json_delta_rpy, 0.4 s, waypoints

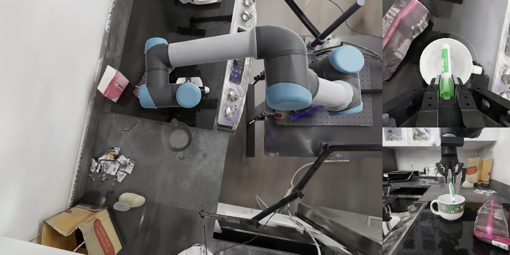R 579 191 165, 7 -30 -95, -98 -22 0, 16. Camera 523 440 1186, 2 -9 -100, -99 -17 0

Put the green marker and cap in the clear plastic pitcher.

{"arm": {"position": {"x": 10.5, "y": 73.6, "z": 63.6}, "rotation": {"roll": 22.7, "pitch": -0.3, "yaw": -14.8}, "grip": 0.00}}
